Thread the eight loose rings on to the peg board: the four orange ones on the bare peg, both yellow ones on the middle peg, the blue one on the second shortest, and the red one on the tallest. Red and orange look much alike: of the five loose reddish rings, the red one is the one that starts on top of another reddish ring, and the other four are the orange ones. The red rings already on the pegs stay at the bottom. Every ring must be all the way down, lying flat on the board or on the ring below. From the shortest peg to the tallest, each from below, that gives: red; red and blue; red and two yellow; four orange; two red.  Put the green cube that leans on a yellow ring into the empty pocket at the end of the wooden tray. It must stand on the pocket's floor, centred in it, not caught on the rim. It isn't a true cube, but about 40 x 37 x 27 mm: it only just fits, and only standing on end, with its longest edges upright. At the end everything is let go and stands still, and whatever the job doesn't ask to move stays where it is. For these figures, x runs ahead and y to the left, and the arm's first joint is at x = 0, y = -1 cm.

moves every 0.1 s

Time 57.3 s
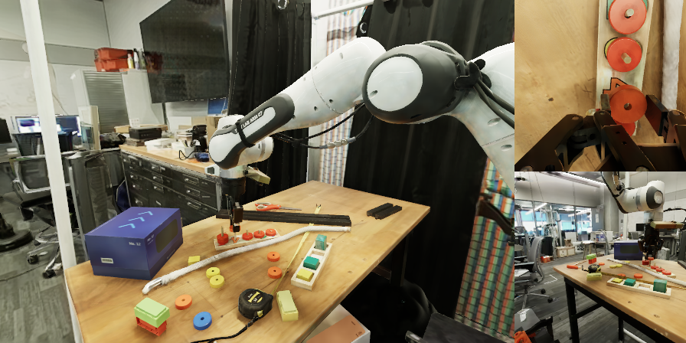C514 R480593439499600500530500405035e565493360

hold
R501505499
R500509499
R500513499
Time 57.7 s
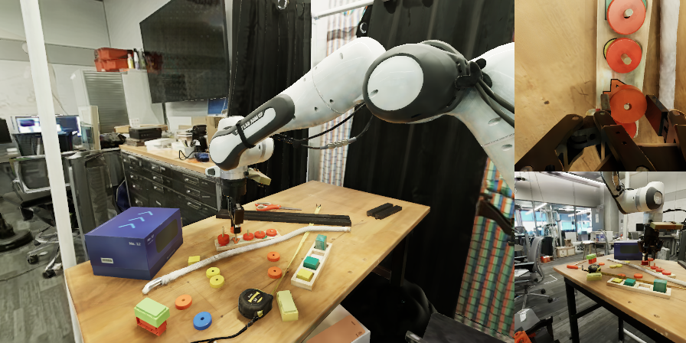C514 R481594438500600499530499405035e566493360

R499515500
R498517502
R497518503
R496519503
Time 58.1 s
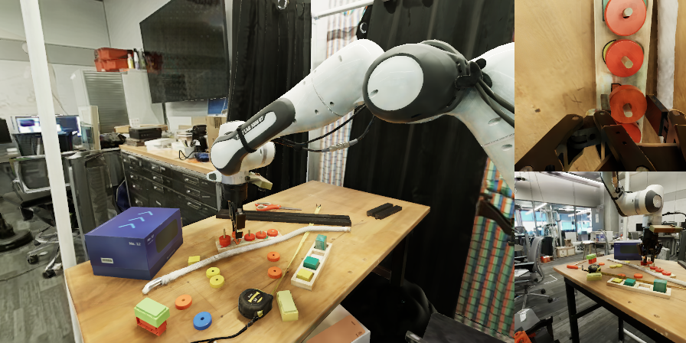C514 R482597436500600498530498405035e566493360

R495520504
R495516505
R494513506
R493509507
